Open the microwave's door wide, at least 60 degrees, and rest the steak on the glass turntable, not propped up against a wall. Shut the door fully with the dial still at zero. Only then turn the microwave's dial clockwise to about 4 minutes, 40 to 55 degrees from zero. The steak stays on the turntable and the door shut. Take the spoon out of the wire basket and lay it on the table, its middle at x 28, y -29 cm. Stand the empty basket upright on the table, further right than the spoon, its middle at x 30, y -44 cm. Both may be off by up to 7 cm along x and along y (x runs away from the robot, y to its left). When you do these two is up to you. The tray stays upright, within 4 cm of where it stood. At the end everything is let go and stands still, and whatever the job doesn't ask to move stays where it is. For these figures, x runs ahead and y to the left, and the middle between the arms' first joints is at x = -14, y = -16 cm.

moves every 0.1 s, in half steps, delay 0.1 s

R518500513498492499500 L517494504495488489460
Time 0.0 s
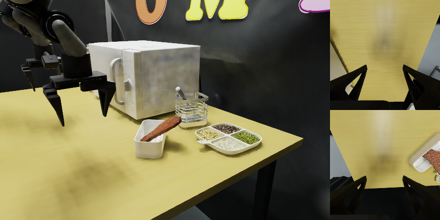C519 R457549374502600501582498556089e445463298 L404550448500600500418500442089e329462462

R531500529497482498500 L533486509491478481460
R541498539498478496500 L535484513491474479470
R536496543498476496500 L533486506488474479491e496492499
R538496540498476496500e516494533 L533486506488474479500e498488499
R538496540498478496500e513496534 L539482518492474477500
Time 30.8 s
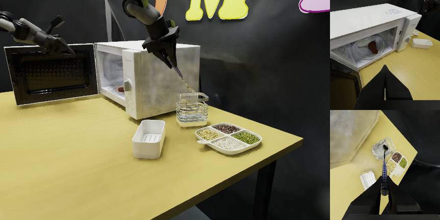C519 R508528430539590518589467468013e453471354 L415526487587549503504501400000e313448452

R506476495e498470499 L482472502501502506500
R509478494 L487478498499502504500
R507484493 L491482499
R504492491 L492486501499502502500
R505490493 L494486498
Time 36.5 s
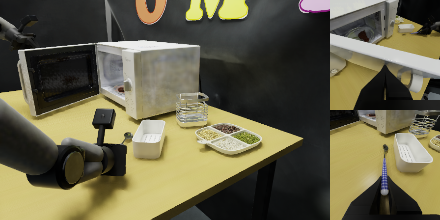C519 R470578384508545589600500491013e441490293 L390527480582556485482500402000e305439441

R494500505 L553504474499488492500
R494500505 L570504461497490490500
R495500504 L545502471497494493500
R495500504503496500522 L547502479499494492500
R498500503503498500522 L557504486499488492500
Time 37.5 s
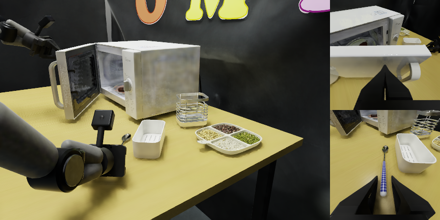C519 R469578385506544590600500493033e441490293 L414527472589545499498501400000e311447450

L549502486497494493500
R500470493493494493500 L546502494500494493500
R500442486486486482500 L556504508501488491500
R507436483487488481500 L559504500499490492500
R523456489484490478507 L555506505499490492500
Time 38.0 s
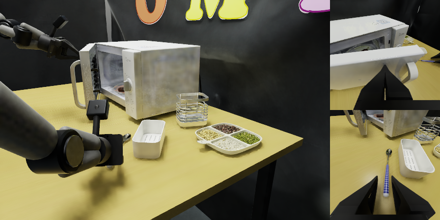C519 R469569385503548587600491502033e441483292 L431526471593537505506500400000e319456457

R517468500479484478507 L558506515500488493500
R515468513479482475500 L557506516500490493500
R522466521480480473500 L551506512501492496500
R519474521479480475500 L541508515498492499500
R518476523479480475500 L538506515500492500500
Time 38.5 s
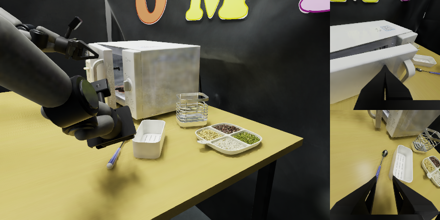C519 R474564386503563577595473518039e442474292 L442526474594532512512500401000e327463462

R515474528481478474500 L534506517500492500500
R515474528480478476500 L536504518500492500500
R516476526480480476500 L530504517500492500500
R516472529481480474500 L521504512500494500500
R513474529480480476500 L489486505510502507500
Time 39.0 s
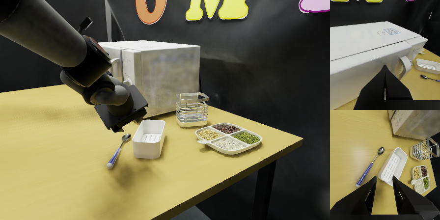C519 R480558391507576564581458541039e444470295 L450526477593532516517500401000e331466463

R513476527479478475500 L462466502521510515500
R513476529479478475500 L450446501528514515500
R515476530480480476500 L450444501527514514500
R515478530482480477500 L451452497523514516500
R516482526482482480500 L455458497521514515500
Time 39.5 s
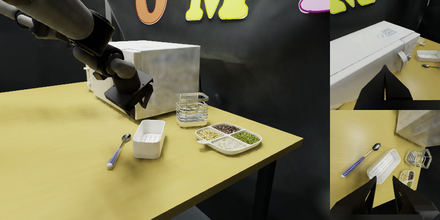C519 R485551399515585550559452565039e448468301 L440516477590542514505521402000e324455459

R513490517486488485500 L470468498516510509500
R513490517486488485500 L484488498508504503500
R513492517484486484500 L495502497
R515490520487488483500 L497508493
R510492517489490487500 L499506494
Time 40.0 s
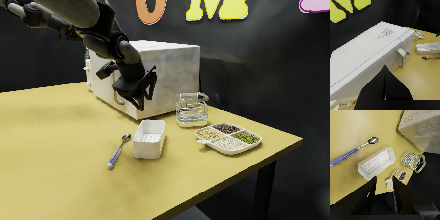C519 R489548403522588541545453576039e450468306 L436511478589544513501528404000e319449456

R506498512491492491500 L499506494
R506498509493494493500 L499506494
R504500508493494495500 L499504494
R501500508493494495500
R503498507495494494500
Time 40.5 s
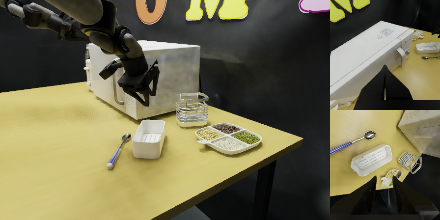C519 R492547406527589537537455581039e451468310 L436511477589545513500528404000e319449456

R503498507495494494500
R502500504495496497500
hold
R496504499
R497504498
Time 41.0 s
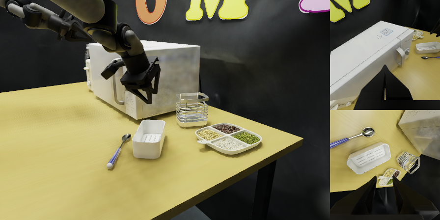C519 R493546408529589535533456584039e452467312 L436511477589545513500528404000e319449456

R497504498
R497502498
hold
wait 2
R509500511495496494500 L500504500512508504535
R521500522489490487500 L500506497526516509535
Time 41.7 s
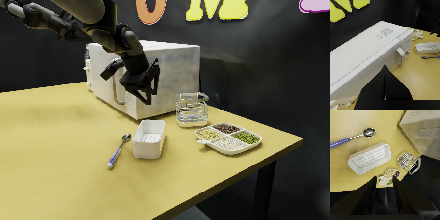C519 R493547407529589534532457584039e452467313 L436511477589545513499530405005e319449456

R524496535489486485500 L498508496530520509525
R522496535489486485500 L500506497530520509506
R523498534488488486500 L501504498530520509500
R523498534488488486500 L500504500530520509500
R522496535489488485500 L499506502530520509500
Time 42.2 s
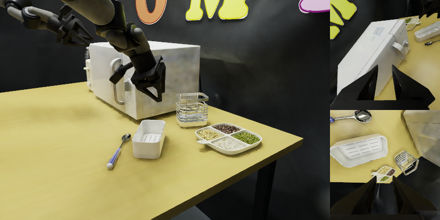C519 R501546415539588527516465592039e454469322 L436513475587549509477555419034e319449455

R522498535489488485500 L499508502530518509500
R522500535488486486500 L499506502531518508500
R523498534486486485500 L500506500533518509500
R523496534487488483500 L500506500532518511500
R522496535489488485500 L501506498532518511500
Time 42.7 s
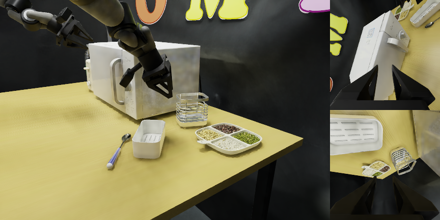C519 R507546421547585522503474596039e455470331 L435516474584553509462571441034e319449455

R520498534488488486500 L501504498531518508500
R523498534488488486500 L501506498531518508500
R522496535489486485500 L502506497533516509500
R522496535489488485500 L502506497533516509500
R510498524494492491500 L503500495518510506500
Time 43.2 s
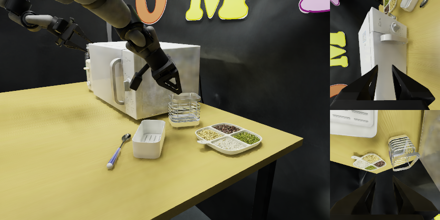C519 R514546429557581517490486598039e455471341 L435518473582557512449581471034e320449455

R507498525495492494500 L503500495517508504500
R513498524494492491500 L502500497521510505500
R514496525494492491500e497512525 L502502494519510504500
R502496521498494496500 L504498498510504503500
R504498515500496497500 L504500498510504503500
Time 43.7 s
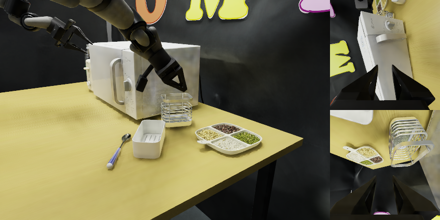C519 R517545433562577516482494598039e453472348 L435519472580558515444582488034e321448455

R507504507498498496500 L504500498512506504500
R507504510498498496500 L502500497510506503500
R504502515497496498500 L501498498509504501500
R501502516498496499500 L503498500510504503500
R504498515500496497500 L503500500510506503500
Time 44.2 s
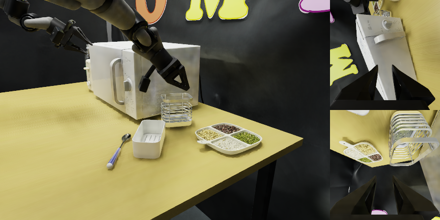C519 R519545435565575514480499598039e453473351 L435519472580558517441581498034e321448455

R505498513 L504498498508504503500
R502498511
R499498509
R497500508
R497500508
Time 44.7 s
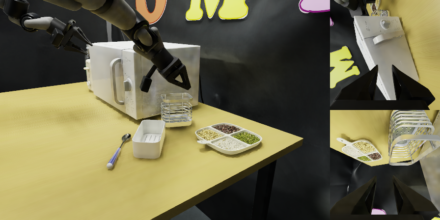C519 R520545436566574514479501598039e452473353 L435520472579559517440580503034e321448455

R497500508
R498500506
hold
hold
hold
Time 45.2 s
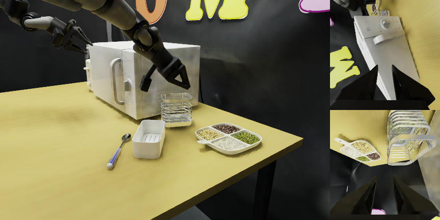C519 R519545437565574515478499598039e452474354 L435519472579559517440580503034e322449455

hold
R492524504498498506500 L508512486516506502500
R480550510497498515500 L517522473531510505500
R479558509495498514500 L521530456533514506500
R483552507497498508500 L525526459534514504500
R492540504 L523526465535512506500
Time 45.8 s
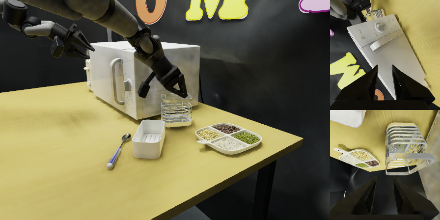C519 R517554438559579514477500597039e451477357 L438525466578556526438574527034e327451457

R496538502 L524526463534512504500
R499522502 L527526463535512506500
R496508502 L526526467536512508500
R499498502502500501461 L527526473535510510500
R502496501500500500461 L529524474536510508500
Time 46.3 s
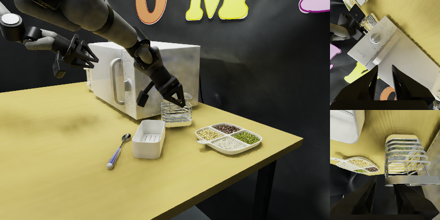C519 R516560438558580514477500597024e450480359 L444531457578552535438556554034e340456460

R503496500500502500476 L530526472536510508500
L531528471536510511500
L534524473535510513500
L536522474535510513500
R500478500 L535522476536510511500
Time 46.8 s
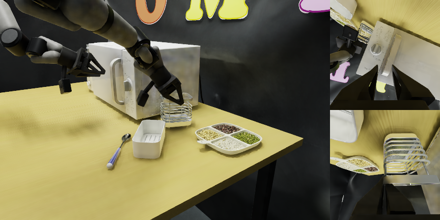C519 R516560438558580514477500597002e450479359 L451538450576547545438529573034e357459459

R500458500 L533526474536508511500
R501436498 L533524474533508512500
R508438486 L531520478529508511500e543522489
R508456479 L523514485523506509500e523522495
R505468479 L508512496509502504500
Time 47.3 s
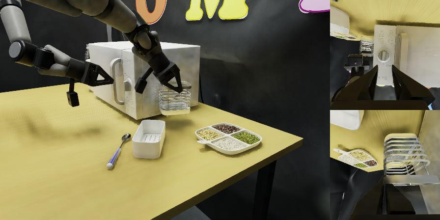C519 R515548439558580515477498597002e452474355 L459542444575540552442502582034e370461455

R502472484 L502508501
R502472487 L501504506
R502476487 L501504506
R501484488 L499504504
R501488488 L499504504e489514509
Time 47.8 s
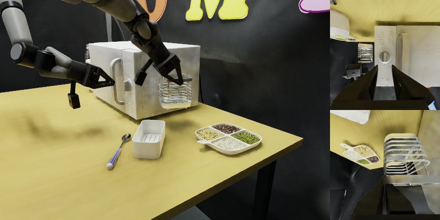C519 R515542437558580515477498597002e453470352 L459543444575541553442501581034e370463455

R501488491 L499502504e486514510
R501488491 L497504508
R501486491 L497502500
R501488491
R501492491
